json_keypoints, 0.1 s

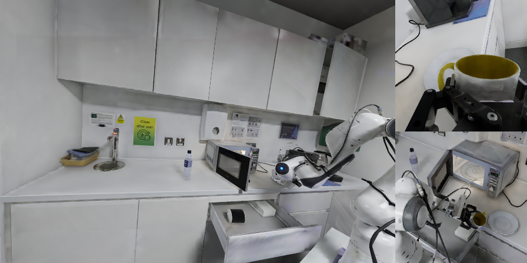R 378 -178 100, 17 -89 -42, -93 0 -37, 81. Camera -20 915 469, 86 -51 -10, -50 -86 11
{"arm": {"points": [358.0, -71.1, 150.3, 425.0, -178.2, 118.9, 331.1, -178.6, 82.0]}}

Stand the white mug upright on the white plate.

{"arm": {"points": [373.9, -127.0, 143.6, 442.3, -226.4, 116.1, 385.6, -243.1, 102.4]}}
